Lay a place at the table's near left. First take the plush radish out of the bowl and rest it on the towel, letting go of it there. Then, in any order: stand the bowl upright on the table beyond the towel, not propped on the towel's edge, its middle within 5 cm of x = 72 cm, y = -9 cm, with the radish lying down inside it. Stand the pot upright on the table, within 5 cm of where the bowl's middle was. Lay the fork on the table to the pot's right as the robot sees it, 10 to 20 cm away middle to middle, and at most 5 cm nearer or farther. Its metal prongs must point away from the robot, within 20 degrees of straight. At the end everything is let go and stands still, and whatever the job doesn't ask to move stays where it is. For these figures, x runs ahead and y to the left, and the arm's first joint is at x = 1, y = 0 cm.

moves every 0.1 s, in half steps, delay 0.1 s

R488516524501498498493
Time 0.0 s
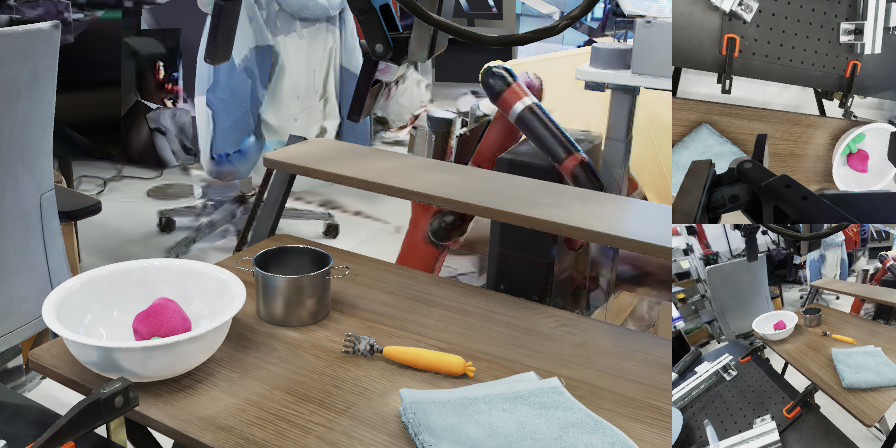C521 R493531368474596511411471536087e420436287

R479532546499494496493
R475538557500494494494
R469546570500494494500
R469548576500496494500
R468550580501496492500
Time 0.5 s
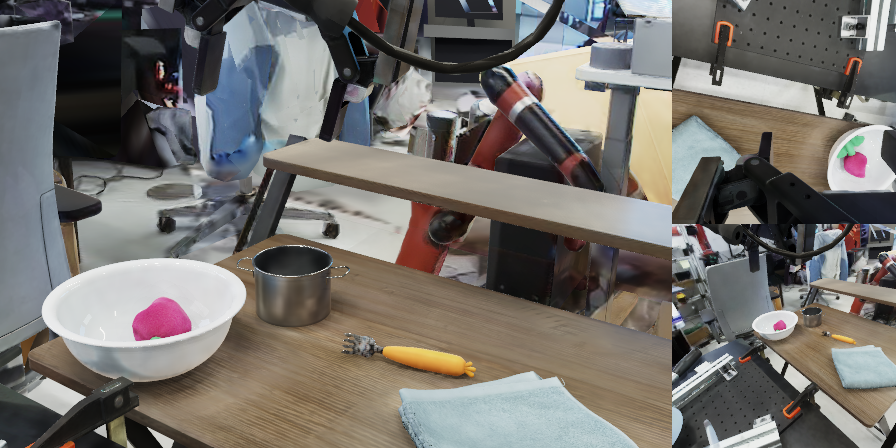C521 R489537375476597509409474531080e423435289

R476540562500498494500
R475540563500498494500
R474542567502498494500
R469546576502496494500
R476538562
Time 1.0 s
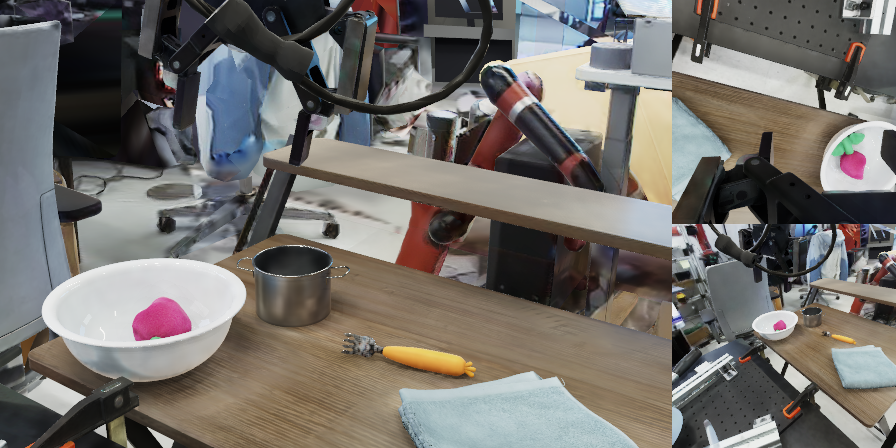C521 R483545387480598507406478527080e427433296

R475542563499498496500
R475544570500496494500
R470546579501496492500
R477536566
R476538568499498496500
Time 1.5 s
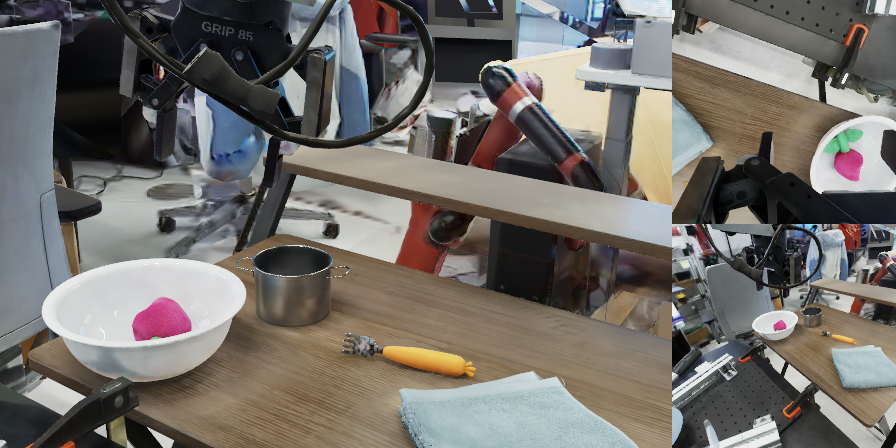C521 R478553398483598506404482523080e431431305

R478540575499496496500
R475544584500496494500
R481534572
R478538575499498496500
R479540579501496496500
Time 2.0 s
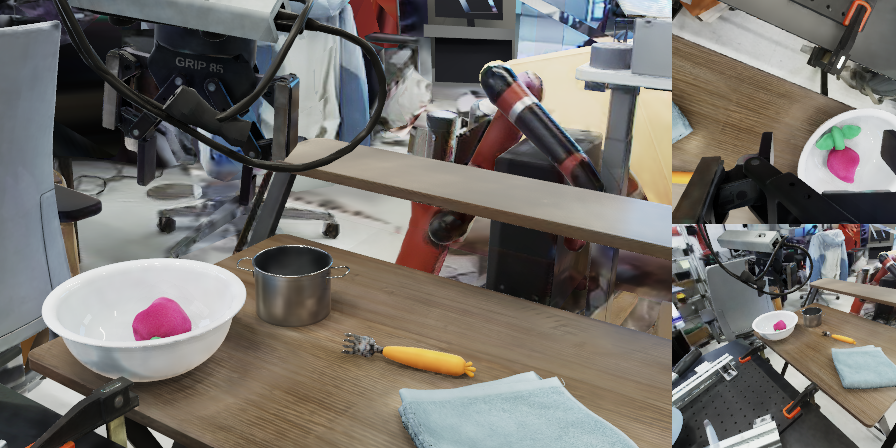C521 R472560408487599504403486519080e435431316

R474546588502496494500
R479536573
R475540576499498496500
R476542581499496496500
R474546588500496494500
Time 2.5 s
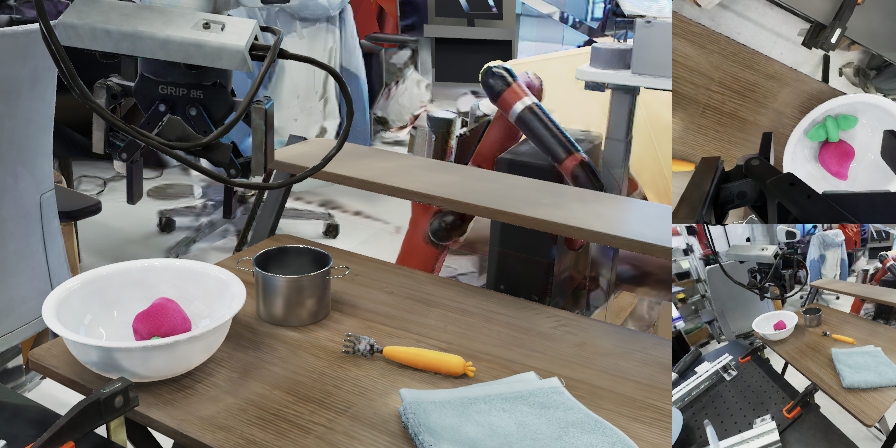C521 R467568419490599503402489515080e437433329

R481538574499496496500
R481542574498496493500
R483544579498494493500
R478548588499494491500
R483538572500496494500
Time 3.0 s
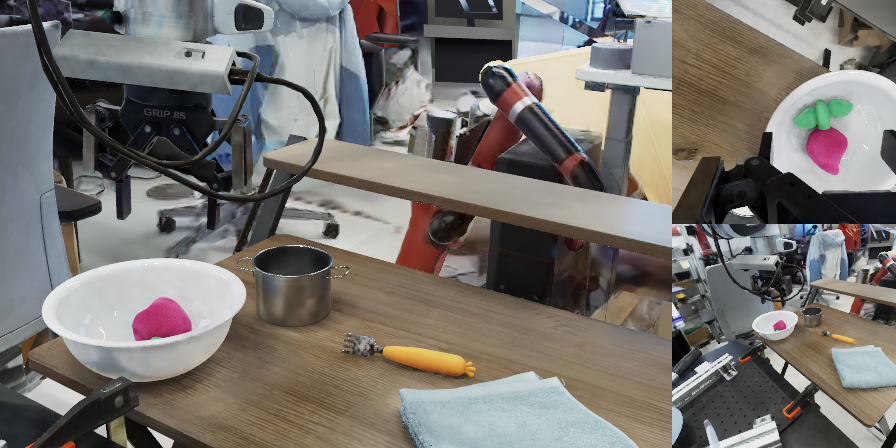C521 R462575431492600502401492511080e439436341

R480542575498496493500
R482542576499496491500
R481542578501494492500
R480540575501496492500
R483536566500496494500
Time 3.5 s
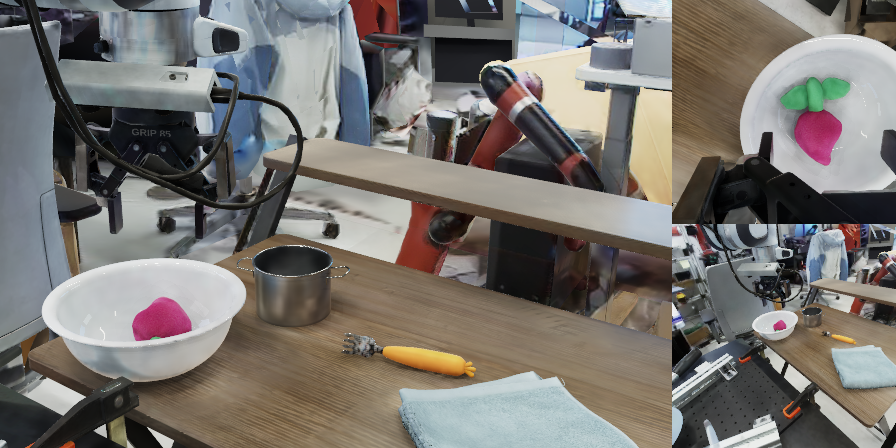C521 R457583442496600500400496507080e440441353

R488530557500498494500
R493522548
R497516543501498496500
R498512537
R498510533
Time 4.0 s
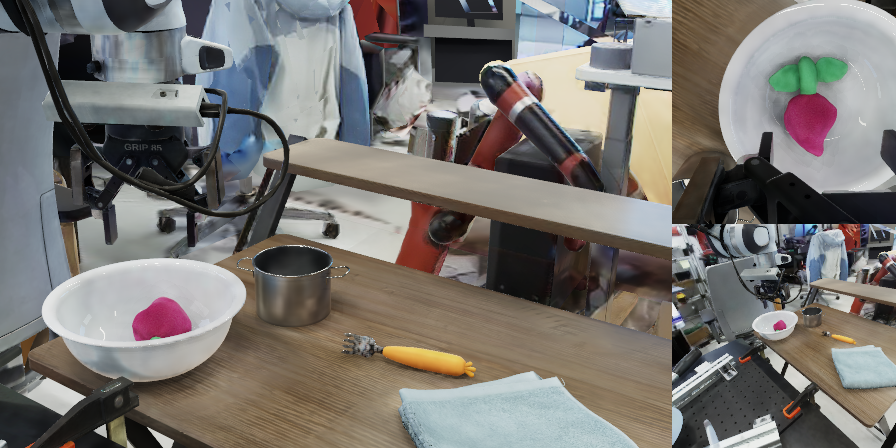C521 R454588449498600499400498504080e439446361

R497510530
R495510530501500496500
R495508528
R497506522
R500502519
